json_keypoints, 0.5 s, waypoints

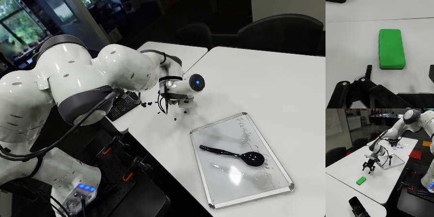R 616 51 69, 14 78 -62, 99 -15 3, 88. Camera 222 -619 684, 30 71 -64, 66 -64 -40
{"arm": {"points": [599.7, -42.4, 142.5, 562.7, 59.0, 67.2, 669.6, 42.3, 69.9]}}

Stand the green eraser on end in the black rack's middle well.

{"arm": {"points": [599.9, -26.4, 126.6, 561.0, 75.8, 53.4, 667.9, 59.1, 53.2]}}
